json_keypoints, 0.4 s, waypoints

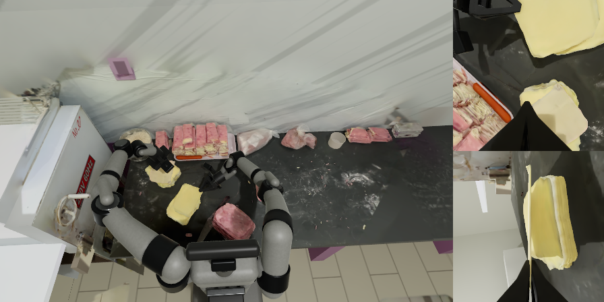R 398 97 65, -42 86 -29, 12 -27 -96, 1. L 460 230 209, -4 -35 -93, -62 74 -26, 0. Camera -142 -11 1180, 57 -2 -82, -7 -100 -1
{"right": {"points": [447.8, -6.2, 100.4, 396.5, 99.9, 75.5, 399.1, 94.3, 55.0]}, "left": {"points": [464.4, 272.4, 321.2, 454.0, 237.4, 206.4, 466.3, 222.5, 211.5]}}

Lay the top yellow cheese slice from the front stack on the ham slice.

{"right": {"points": [449.4, -6.5, 103.6, 398.3, 99.7, 79.0, 400.8, 94.6, 59.8]}, "left": {"points": [464.5, 272.5, 321.3, 454.2, 237.4, 206.6, 466.5, 222.5, 211.8]}}
